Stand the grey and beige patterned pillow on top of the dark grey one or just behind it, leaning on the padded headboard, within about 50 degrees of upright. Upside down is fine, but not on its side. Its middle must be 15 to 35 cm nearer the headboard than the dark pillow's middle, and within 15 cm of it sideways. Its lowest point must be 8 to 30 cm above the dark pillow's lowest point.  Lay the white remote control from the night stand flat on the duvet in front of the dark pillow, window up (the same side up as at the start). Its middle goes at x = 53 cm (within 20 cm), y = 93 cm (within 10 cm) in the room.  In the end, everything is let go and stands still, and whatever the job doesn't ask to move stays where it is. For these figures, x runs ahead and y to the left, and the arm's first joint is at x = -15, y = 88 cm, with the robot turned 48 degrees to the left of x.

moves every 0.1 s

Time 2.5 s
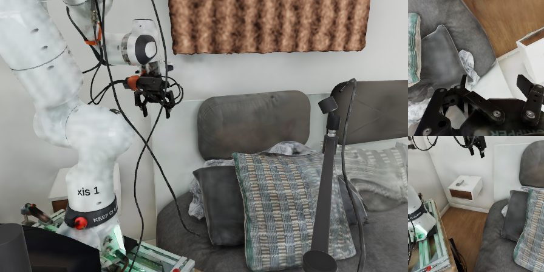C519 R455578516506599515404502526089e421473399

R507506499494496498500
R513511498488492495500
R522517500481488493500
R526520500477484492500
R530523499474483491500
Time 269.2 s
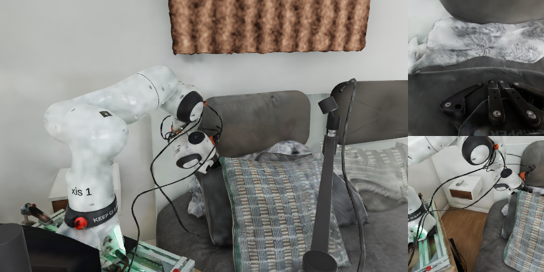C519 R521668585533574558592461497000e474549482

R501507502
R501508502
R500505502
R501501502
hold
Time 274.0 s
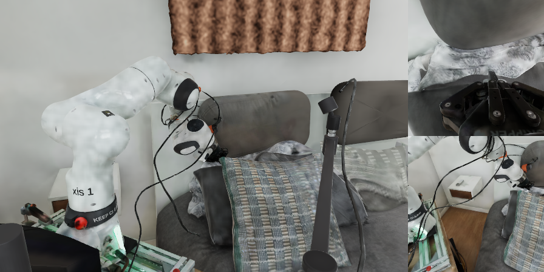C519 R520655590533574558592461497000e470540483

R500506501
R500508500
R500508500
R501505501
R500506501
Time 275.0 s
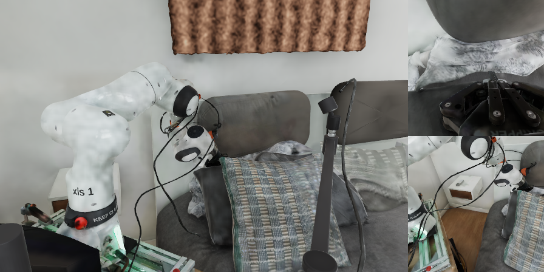C519 R520662590533574558592461497000e469546484

R500507501
R500506501
R500506501
R500506501
R500507501
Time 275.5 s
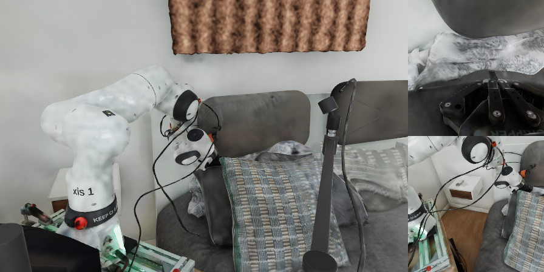C519 R520666590533574558592461497000e469550484

R500507501
R500507501
R500500500
R500500500
R499500499
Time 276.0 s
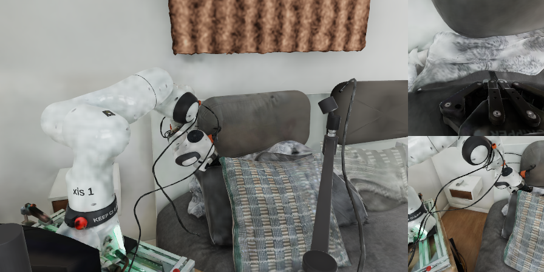C519 R520667591534573559592461497000e469551484

hold
hold
R499490499
R499479499
R500471499
R499473498
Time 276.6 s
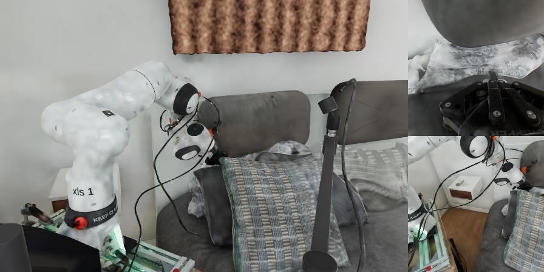C519 R520658591533573559592461496000e469543484

R499477497
R499476498
R500474499
R500474499
R499476501
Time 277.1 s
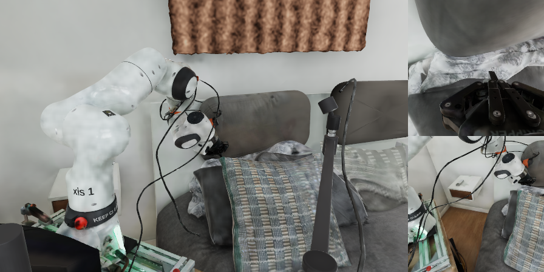C519 R520645591533573559592461496000e467533483

R498478502
R497489505
R498499505
R499505506
R500503508
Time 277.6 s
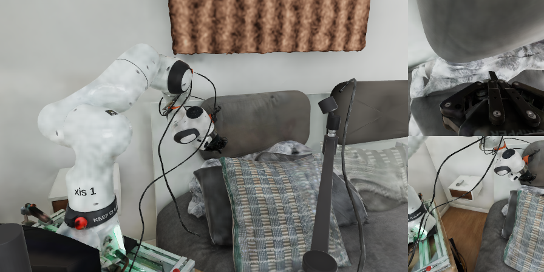C519 R519642593533574559592461497000e463530484

R499501508
R499501506
R500501503
hold
hold
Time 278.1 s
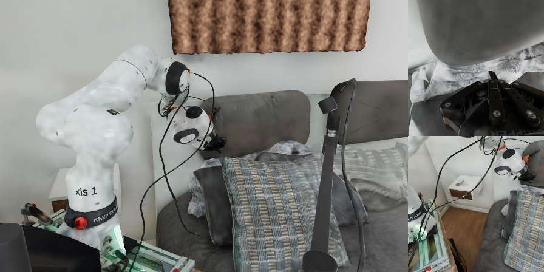C519 R519643595533574559592461497000e461531485

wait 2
R500503500e505503499
R500506500e506505499
R501506501
R501506500
R500507500
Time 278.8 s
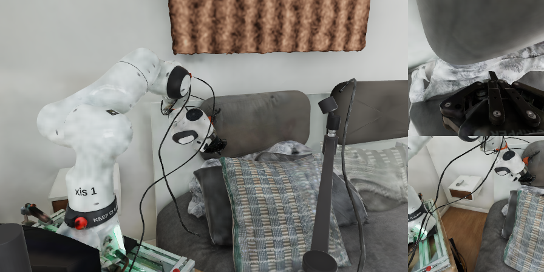C519 R519646595533574558592461497000e462534485

R500506501
R501506501
R500506501
R500506500
R501506500
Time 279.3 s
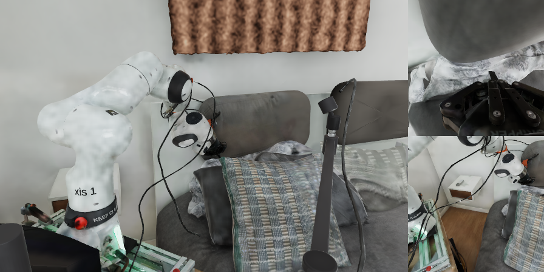C519 R519649595533574558592461497000e463537486

R501506501
R501506501
R500506501
R500506501
R500506501
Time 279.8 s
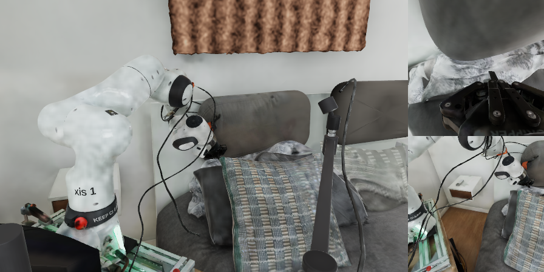C519 R519653595533574558592461497000e464540486

R501506501
R501506500
R501506501
R500506501
R500506501
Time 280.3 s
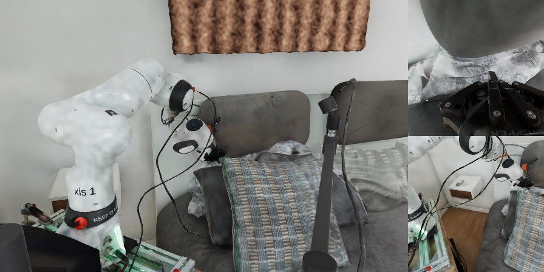C519 R519657595533574558592461497000e465544486

R500505501
R501506501
R501506501
R500506501
R500506501
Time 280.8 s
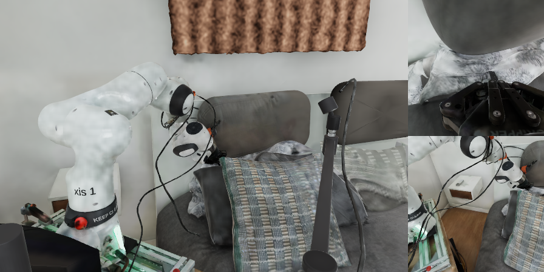C519 R519660595533574558592461497000e465547487

R500505501
R501506501
R501506501
R501506501
R500506501
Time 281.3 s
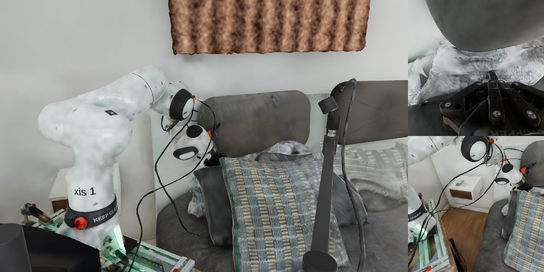C519 R519664595533574558592461497000e465550487

R500506501
R501506501
R501506501
R500505501
R500506501
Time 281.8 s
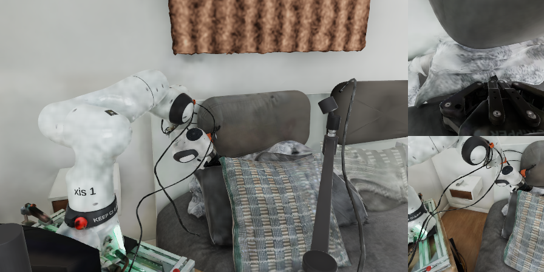C519 R519667595534574559592461497000e465553487

R500500500
R500500500
R499499499
hold
hold
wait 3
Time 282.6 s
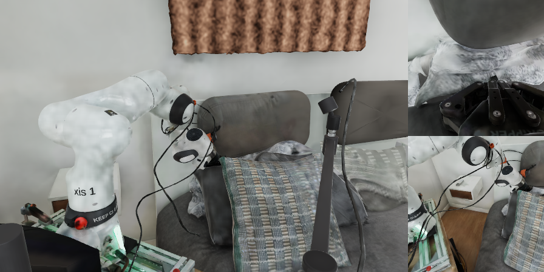C519 R519667595533574559592461497000e466553486

hold
hold
hold
R498488492
R496476483
R495466478
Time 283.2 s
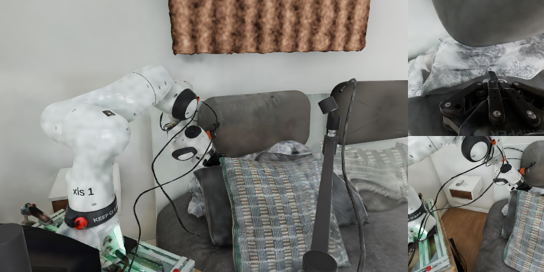C519 R518662592534573559592461496000e468548485

R495467478
R496466481
R496463483500501499500
R500455487501502499500e494457489
R501453489
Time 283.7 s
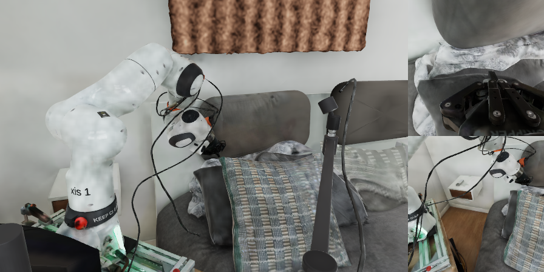C519 R517640582535573559591460495000e473525476

R503450493501502499500
R505449495502502499500
R506449496502502499500
R505449494501502500500e475462488
R506448495501502499500e470463488
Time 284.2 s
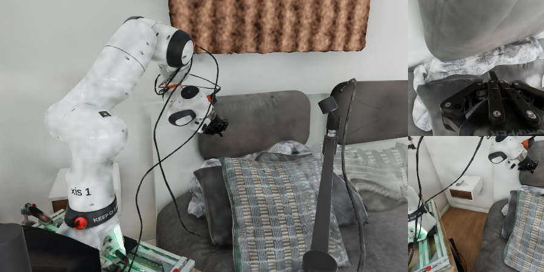C519 R520612580538570561590458490000e464505469

R504447496502502499500
R505450497
R508450498501502500500
R507458506
R504472508
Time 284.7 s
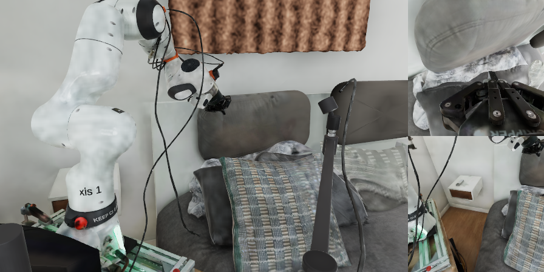C519 R523587580540568562590458487000e445492465

R509476508500501499500
R508478507
R510470513
R515465517
R518457526
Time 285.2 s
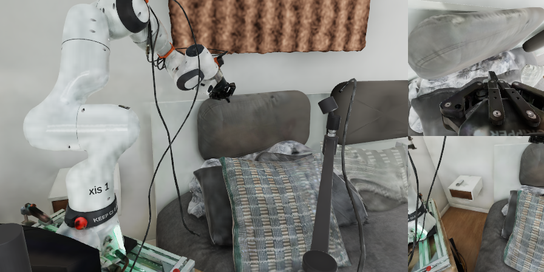C519 R527575584541567562590458486000e436492466

R518461527
R518466528
R513466531
R506473534
R503481535
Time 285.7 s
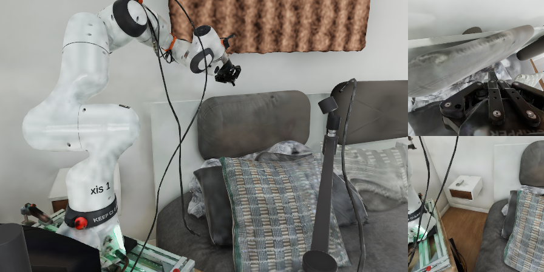C519 R534557600541567561590458486000e435498473

R501489526
R498493524
R496494523
R494495526
R497497516
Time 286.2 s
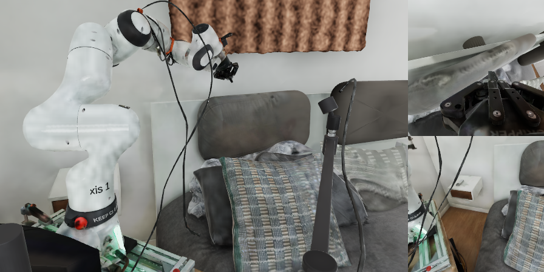C519 R533556611541568561590458486000e436506480

R498496512
R496495512
R495496515
R497497512
R497496510
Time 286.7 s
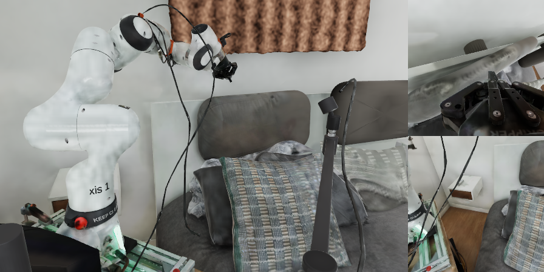C519 R532556615541567561590458486000e437510482

R497496510
R496497511
R497497511
R497496508
R498496505
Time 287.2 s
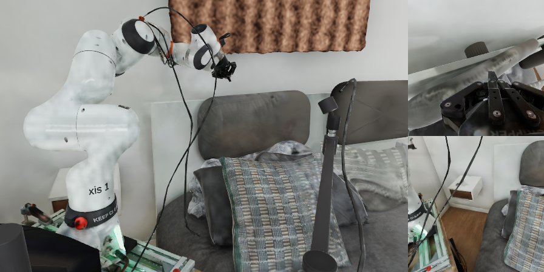C519 R531556619541568561590458486000e438513484

R498496503
R497496503
R497496503
R497497503
R498498502
hold
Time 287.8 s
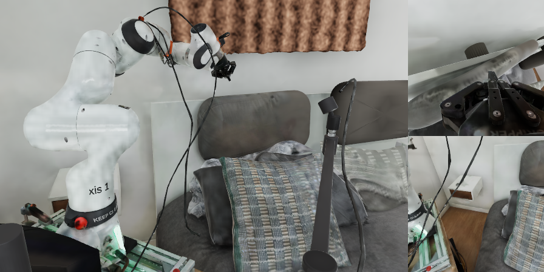C519 R530555619541567561590458486000e438513484

hold
R500503500
R500506500
R500508500
R499505501
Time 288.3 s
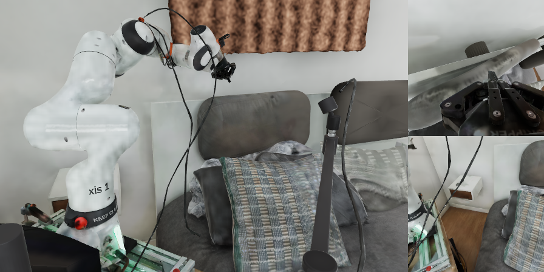C519 R530557619542567561589457486000e438513484

R499502501
hold
hold
hold
R500503500
R500506500
